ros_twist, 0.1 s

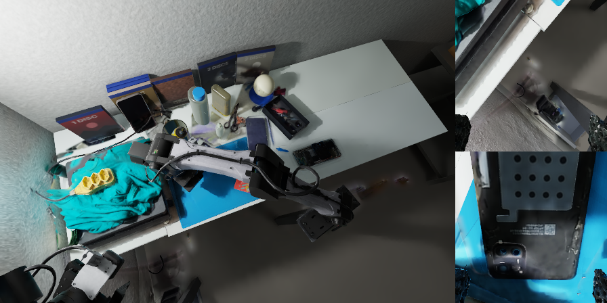R 371 17 31, 1 -5 -100, -96 -28 1, 90. L 212 275 189, 14 -31 -94, -91 -42 0, 85. Camera 147 -1 768, 27 -19 -94, -56 -83 1

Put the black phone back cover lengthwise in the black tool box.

right_twist: {linear: {x: 0.003, y: 0.002, z: -0.021}, angular: {x: 0.00, y: 0.00, z: 0.00}}
right_gripper: {position: 0.091}
left_twist: {linear: {x: 0.000, y: 0.000, z: 0.000}, angular: {x: 0.00, y: 0.00, z: 0.00}}
left_gripper: {position: 0.085}
